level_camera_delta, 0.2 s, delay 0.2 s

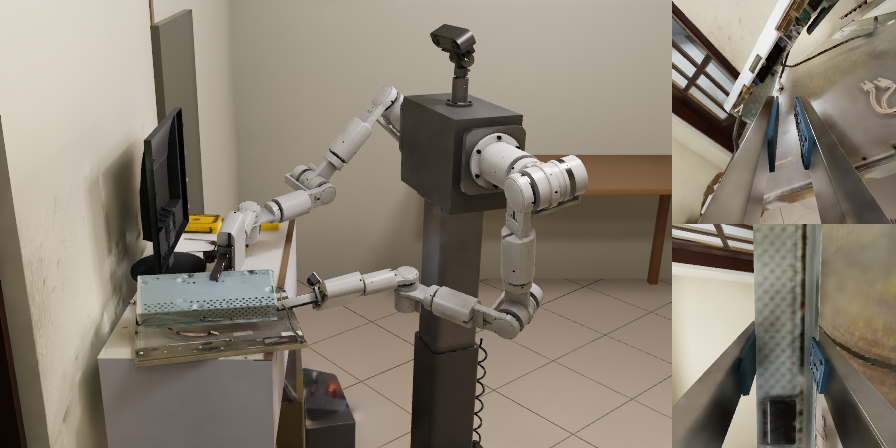R -281 754 1670, -16 24 -96, -6 97 25, 30. L -125 801 1641, -94 10 -33, -21 61 77, 12. Base. Camera 849, 0 34 94, 100 0 0

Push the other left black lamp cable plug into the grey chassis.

R500500500500500500470 L501502500569489516506 B500500500
